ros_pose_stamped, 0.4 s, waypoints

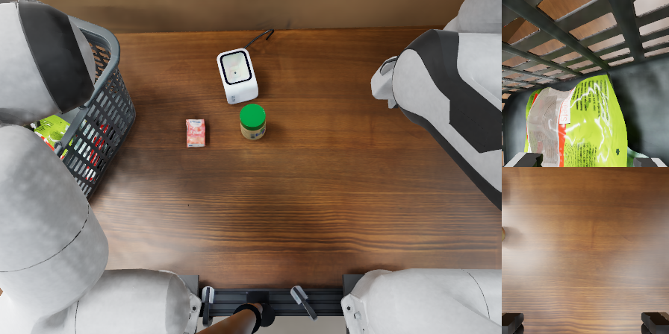R 335 -257 339, 0 2 -100, -2 -100 -2, 78. L 432 535 118, -36 28 -89, 73 -50 -46, 58. Camera 26 26 902, 32 2 -95, 0 -100 -2
right_pose: {position: {x: 0.3354, y: -0.2573, z: 0.3385}, orientation: {x: -1.000, y: 0.008, z: -0.002, w: 0.012}}
right_gripper: {position: 0.0780}
left_pose: {position: {x: 0.4320, y: 0.5352, z: 0.1183}, orientation: {x: -0.861, y: -0.450, z: 0.098, w: 0.214}}
left_gripper: {position: 0.0583}

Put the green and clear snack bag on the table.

left_pose: {position: {x: 0.4280, y: 0.5488, z: 0.0654}, orientation: {x: -0.865, y: -0.453, z: 0.100, w: 0.189}}
left_gripper: {position: 0.0603}
